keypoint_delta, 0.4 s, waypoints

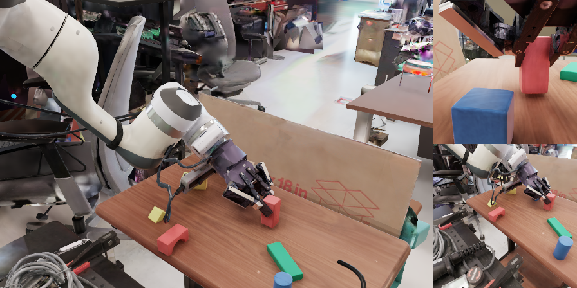R 114 502 680, 66 56 -49, -60 0 -80, 29. Camera 546, 0 46 89, 100 0 0

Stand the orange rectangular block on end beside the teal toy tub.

R503502500483500480519501526
